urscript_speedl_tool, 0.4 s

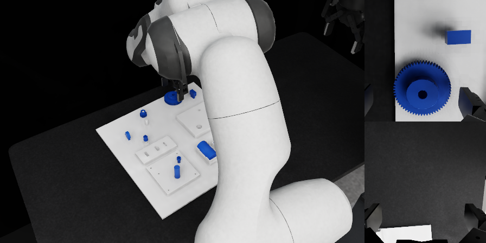R 401 577 825, -1 100 0, 50 0 -86, 85. L -47 848 941, 0 100 0, 57 0 -82, 85. Camera 884, -1 73 69, 100 2 0

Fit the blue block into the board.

speedl(in_tool([0.000, 0.000, 0.000, 0.00, 0.00, 0.00]), a=5) # right
rq_move(0) # right
speedl(in_tool([0.000, 0.000, -0.001, 0.00, 0.00, 0.00]), a=5) # left
rq_move(1) # left
